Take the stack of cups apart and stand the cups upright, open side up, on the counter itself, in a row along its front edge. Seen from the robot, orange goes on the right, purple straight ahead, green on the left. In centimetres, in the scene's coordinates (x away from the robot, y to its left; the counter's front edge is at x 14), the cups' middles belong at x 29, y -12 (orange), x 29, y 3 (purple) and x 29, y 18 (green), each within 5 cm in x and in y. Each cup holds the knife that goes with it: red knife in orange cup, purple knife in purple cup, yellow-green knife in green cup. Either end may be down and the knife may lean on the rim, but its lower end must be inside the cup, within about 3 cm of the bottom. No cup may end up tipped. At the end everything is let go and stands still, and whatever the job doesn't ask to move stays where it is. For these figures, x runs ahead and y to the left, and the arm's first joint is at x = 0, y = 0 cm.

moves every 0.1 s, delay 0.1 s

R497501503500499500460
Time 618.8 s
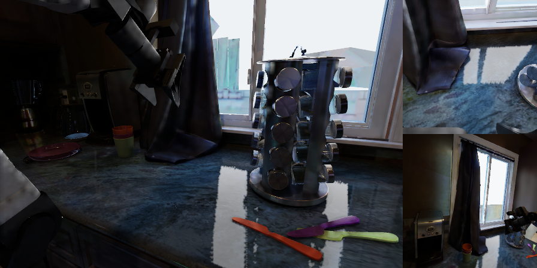C515 R477514382538565566587500450073

R494502505500498500460
R485505513500495500469
R476509521500492499490
R462516532499489499507
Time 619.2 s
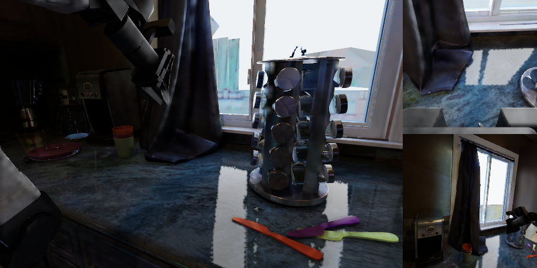C515 R473512386535562570590500456029

R454526538497487500500
R447537544495485501500
R446544545493485500500
R444547545492485500500
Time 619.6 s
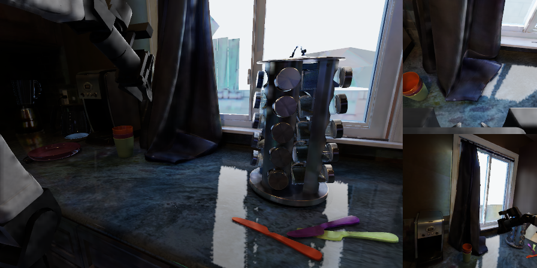C515 R455514402522557579597499474028

R444546544492484499500
R445543545494484498500
R445535547496484498500
R449526546498484497500
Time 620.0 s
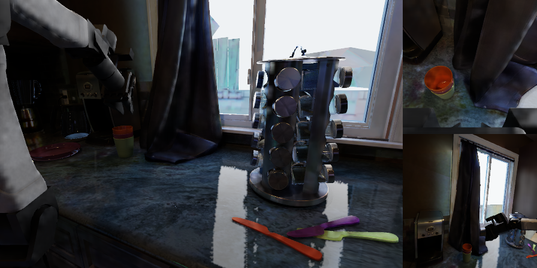C515 R438525415508560579600498492028

R452522543499484497500
R464520532498487497500
R472519523498490498500
R481516514498493498500
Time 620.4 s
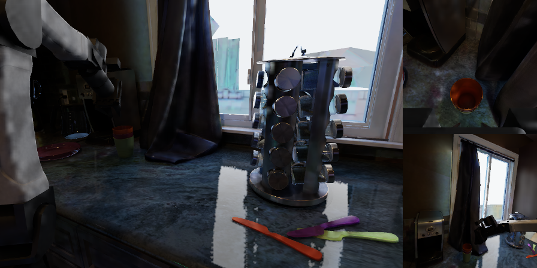C515 R423529429497559580600496507028

R486513511498494499500
R490513506497495499500
R493513504497496499500
R494514503497497499500
